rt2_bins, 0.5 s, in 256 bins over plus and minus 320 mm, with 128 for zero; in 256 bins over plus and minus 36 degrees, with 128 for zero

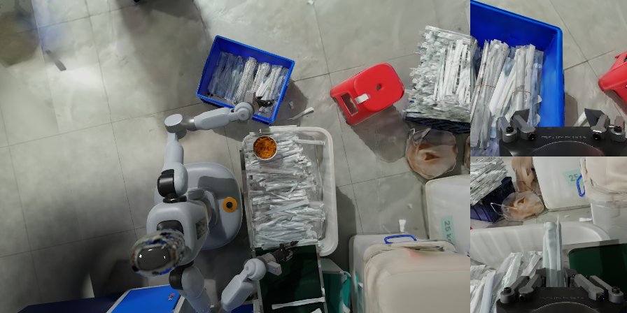R 541 -205 529, 80 14 -58, 3 -98 -19, 24. L 505 600 378, 52 32 -79, 83 -40 39, 78. Camera 343 285 2004, -4 0 -100, 99 -14 -4

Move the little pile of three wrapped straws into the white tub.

0 130 168 100 134 130 127 255 128 128 128 128 128 128 60
